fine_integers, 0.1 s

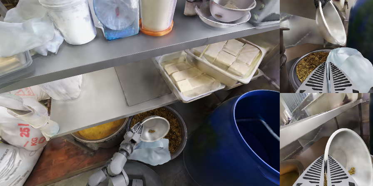R 540 -95 -119, 86 -38 -34, -49 -80 -34, 5. L 427 -31 -317, 70 -68 -23, -70 -72 -1, 6. Camera 196 -115 762, 56 4 -82, 4 -100 -2
53999,-9450,-11893,23541,-9791,17888,452,42743,-3084,-31678,19970,-8167,15871,564

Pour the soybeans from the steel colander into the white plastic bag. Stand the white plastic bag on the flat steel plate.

52761,-9786,-11970,23158,-10187,18944,0,42745,-3082,-31671,19963,-8182,15860,0
